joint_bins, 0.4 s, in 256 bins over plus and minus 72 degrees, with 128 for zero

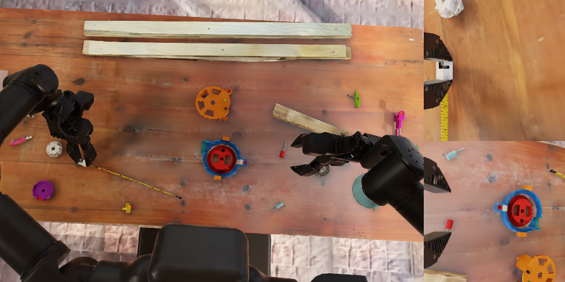R joints -70 -92 77 -133 -34 34 61, 340 -253 125, 0 42 -91, 100 0 0, 59. L joints -107 53 -133 -73 142 88 33, 303 399 29, -45 9 -89, -22 -98 1, 28. Camera 141 -22 1122, 22 2 -97, 7 -100 0

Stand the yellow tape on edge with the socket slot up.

128 128 128 128 128 128 128 143 128 128 128 128 128 128 127 0
